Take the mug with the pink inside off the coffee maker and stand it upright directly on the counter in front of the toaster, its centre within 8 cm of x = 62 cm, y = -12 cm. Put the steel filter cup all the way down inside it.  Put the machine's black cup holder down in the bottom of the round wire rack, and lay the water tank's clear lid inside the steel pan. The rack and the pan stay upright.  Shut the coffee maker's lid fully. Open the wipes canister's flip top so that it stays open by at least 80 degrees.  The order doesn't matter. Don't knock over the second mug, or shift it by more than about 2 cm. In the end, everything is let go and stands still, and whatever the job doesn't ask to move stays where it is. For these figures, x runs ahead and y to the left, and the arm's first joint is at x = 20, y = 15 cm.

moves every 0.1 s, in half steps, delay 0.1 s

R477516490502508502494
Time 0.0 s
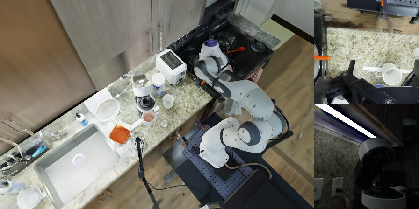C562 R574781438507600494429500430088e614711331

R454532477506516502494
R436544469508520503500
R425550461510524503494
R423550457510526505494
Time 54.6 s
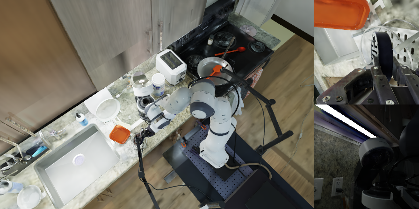C562 R465864373434569471572570503022e554718375

R487520491503502488490
R487520493503502488490
R491516491501500490490
R495512490502500494490
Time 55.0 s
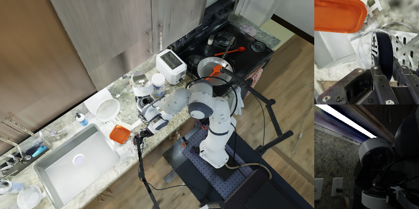C562 R464866373436572473574567504022e552720375

R499508490
R501506490
R501504490
R499502490
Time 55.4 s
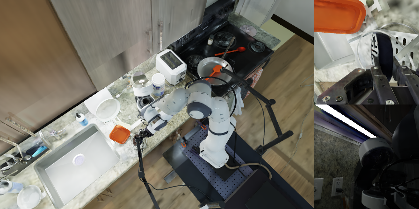C562 R464867373437573473575566504022e551720376

R499502492
R500500494
hold
hold
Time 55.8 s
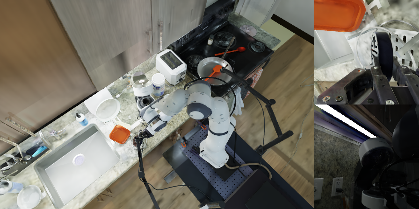C562 R464867371438574473576565505022e551720375

R500500504
R500500504
R500500504
hold
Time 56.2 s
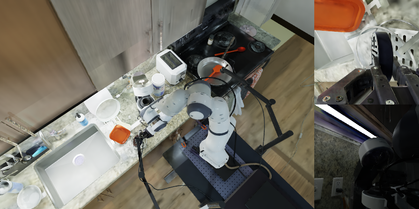C562 R464867372438574473576565504022e551720375

hold
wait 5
R500500500500498500514
R500500500500498500512
R500500500500498500512
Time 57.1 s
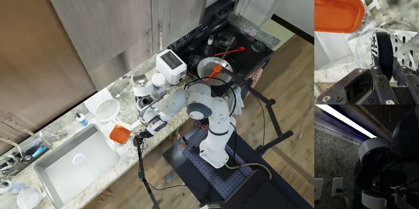C562 R464867372438574474576565504029e551720375

hold
hold
hold
hold
hold
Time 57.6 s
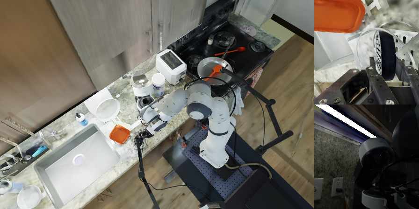C562 R464867372438574473576565504034e551720375

hold
hold
hold
R506492502
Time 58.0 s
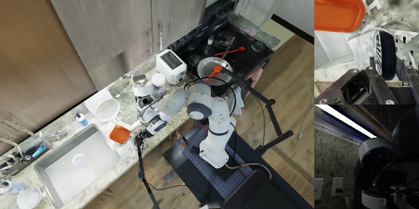C562 R464867372438574473576565505034e551720375

R512486505
R522474504496502506495
R532462504495502510495
R546446499492502523487
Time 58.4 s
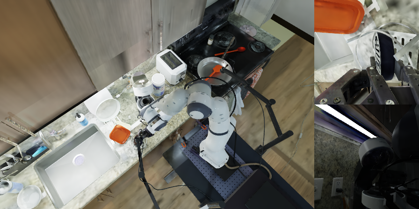C562 R465867373438573473576565504028e553719375

R558434498490502533490
R570428503489502539488
R577426508489502541494
R583424516489500541495
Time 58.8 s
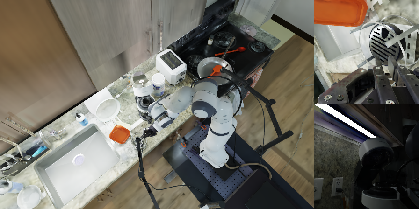C562 R472861373428561467565576498013e560716375

R588424520489498539500
R578408524497490538500
R564390531507484538500
R531370534523480534493
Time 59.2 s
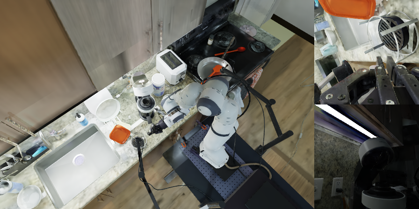C562 R482851378420546462551586496012e569711373

R502358534534478532493
R491346539544482529493
R491340545550486528500
R500340558552494528500
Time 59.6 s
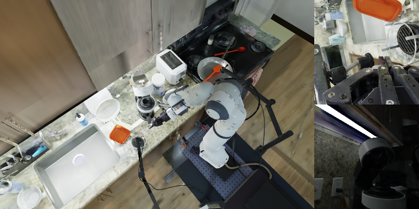C562 R481836385418542461540591512003e579707366

R509344568552500528500
R519352575552504526500
R526358576552508524500
R528362578552510524490
